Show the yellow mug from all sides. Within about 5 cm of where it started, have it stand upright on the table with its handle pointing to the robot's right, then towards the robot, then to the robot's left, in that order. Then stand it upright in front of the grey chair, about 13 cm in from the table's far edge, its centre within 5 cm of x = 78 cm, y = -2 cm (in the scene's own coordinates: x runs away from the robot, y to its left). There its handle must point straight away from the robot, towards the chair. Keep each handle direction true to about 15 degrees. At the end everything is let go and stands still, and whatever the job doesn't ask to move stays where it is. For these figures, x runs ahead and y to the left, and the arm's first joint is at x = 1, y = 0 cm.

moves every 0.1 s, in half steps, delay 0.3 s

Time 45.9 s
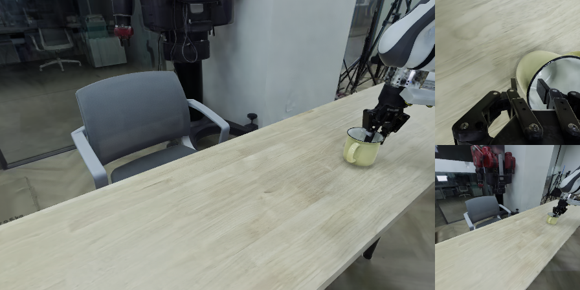C530 R617601421484599497403484481038e631465328

hold
hold
hold
R501500499500500500463
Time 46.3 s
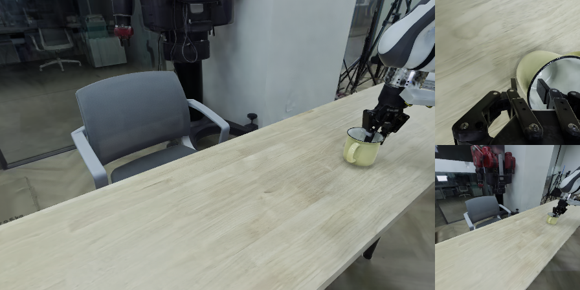C530 R617601421484599497403484481038e631466328

R501500499500500500463
R501500499500500500466
R501500499500500500476
R500500500500500500486
R501500499500500500490
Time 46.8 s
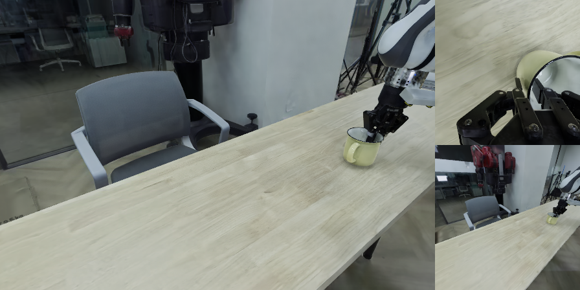C530 R618601421484599497403484481015e631466328

R501500499500500500490
R501500499499500499490
hold
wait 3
R496482499500504500490
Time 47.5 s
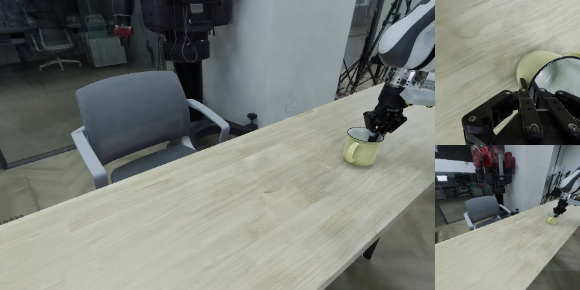C530 R617601421484599497403484480010e631466328

R490464496500506500490
R470440490500516500490
R453416485500524500490
R429406475500532500491
R415406464499536501491
R426422461499532501491
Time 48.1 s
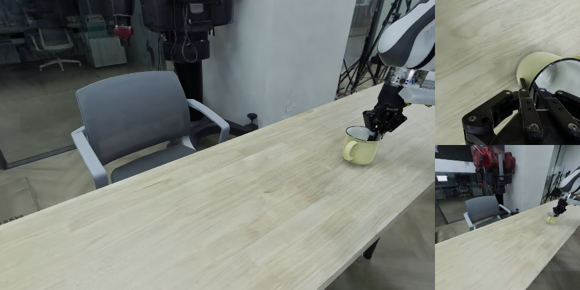C530 R616599422484599498402484485010e629464327

R425438460499536501491
R425450460500542503491
R430458465501540501491
R422464466504542501491
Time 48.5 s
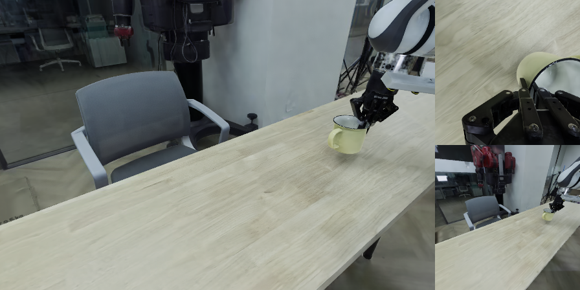C530 R604590420485599499401485499010e625458323

R418468467504544501491
R425470468504542501491
R422470468504544501491
R420470470504546504491
